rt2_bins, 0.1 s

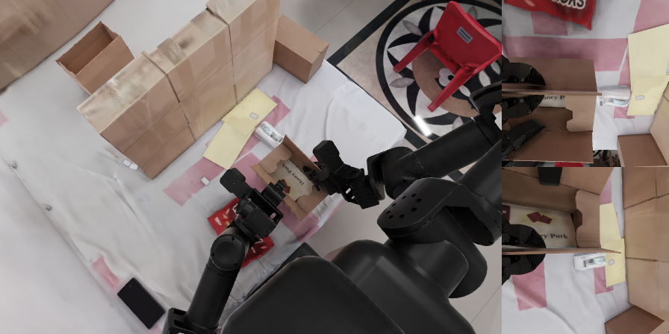R 240 -327 185, 57 -1 -82, -2 -100 0, 3. L 261 -218 195, 13 -55 -82, 1 -83 56, 9. Camera 170 -21 1101, 20 -19 -96, -68 -73 0

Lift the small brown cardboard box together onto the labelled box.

0 128 128 130 128 128 128 255 128 128 129 128 128 128 251
